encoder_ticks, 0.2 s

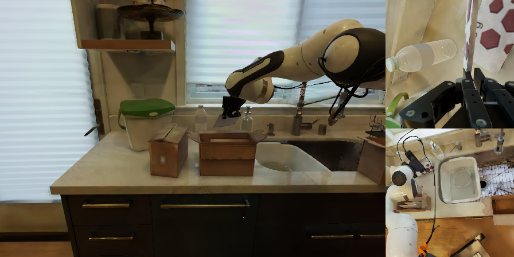R joints -31 33 16 -85 10 156 -118, 817 -239 174, 64 -1 -77, -77 1 -64, 11. Camera 53 462 434, 79 -53 -30, -55 -83 0
1700,2422,2233,1077,2166,3820,711,11

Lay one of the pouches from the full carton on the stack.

1699,2429,2236,1057,2170,3847,704,0
